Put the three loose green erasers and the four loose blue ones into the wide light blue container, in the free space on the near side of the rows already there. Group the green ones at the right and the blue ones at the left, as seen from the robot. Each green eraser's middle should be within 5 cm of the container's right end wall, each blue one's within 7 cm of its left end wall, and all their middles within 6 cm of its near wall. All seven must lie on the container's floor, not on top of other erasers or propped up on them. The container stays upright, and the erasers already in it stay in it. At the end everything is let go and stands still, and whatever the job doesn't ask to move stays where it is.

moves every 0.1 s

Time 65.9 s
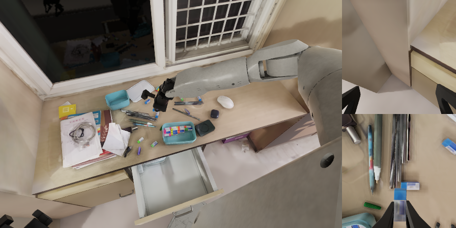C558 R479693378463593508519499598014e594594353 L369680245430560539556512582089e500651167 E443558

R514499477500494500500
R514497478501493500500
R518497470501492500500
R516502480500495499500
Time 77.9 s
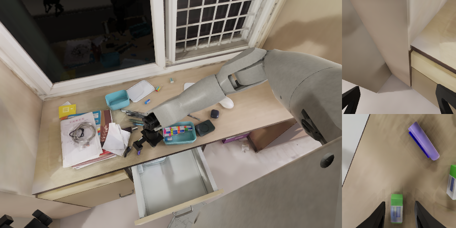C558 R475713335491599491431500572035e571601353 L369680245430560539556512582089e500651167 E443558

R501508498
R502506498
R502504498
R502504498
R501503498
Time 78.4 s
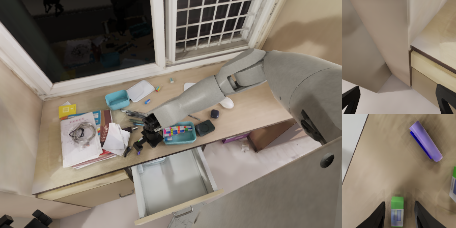C558 R475714335491599490431500572035e571602353 L369680245430560539556512582089e500651167 E443558

R501503498
R501502499
R500502500
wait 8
R501502499500500500474
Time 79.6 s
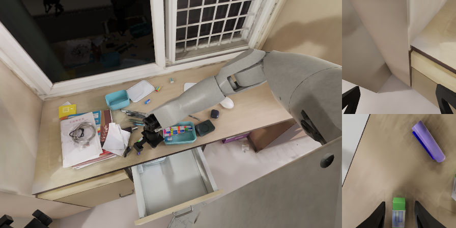C558 R475715334491599490430501572029e571602353 L369680245430560539556512582089e500651167 E443558

R501502500500500500474
R500499500500500500488
R500495500
R502481501500501500500
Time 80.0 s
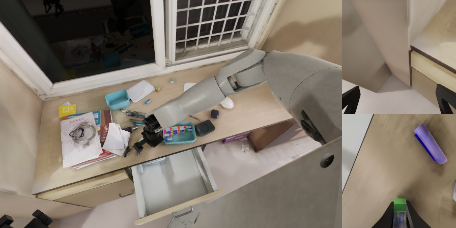C558 R475714333491599490430501572014e572601353 L369680245430560539556512582089e500651167 E443558

R504469501500502500500
R516460508500507500505
R523454515501512501500
R533467517501514500500
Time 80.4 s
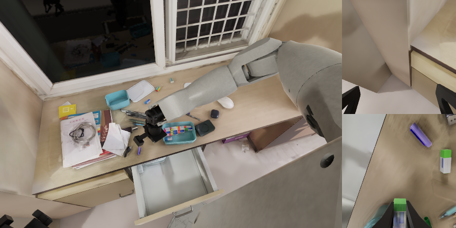C558 R479697335488599491438499579014e581594356 L369680245430560539556512582089e500651167 E443558

R542485513500514499500
R543497507499513498500
R544502505499513497500
R540502506499514498500
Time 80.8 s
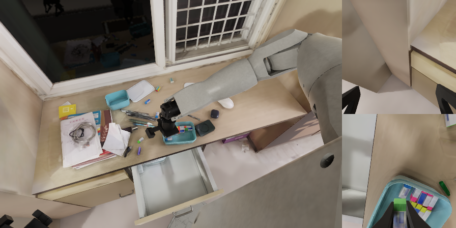C558 R495694339488599493455501589014e595587356 L369680245430560539556512582089e500651167 E443558

R534501509500513499500
R538502509500513499500
R541503509500514499500
R538503507500512498500
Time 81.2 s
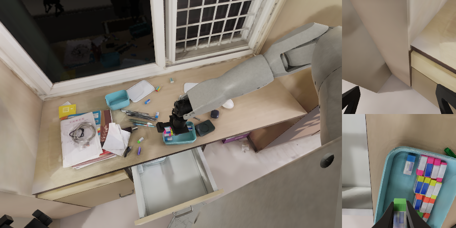C558 R508694342487599496473500596014e605582355 L369680245430560539556512582089e500651167 E443558

R532506506500510498500
R524506506500509500500
R519505504499508500500
R517505502499506499500
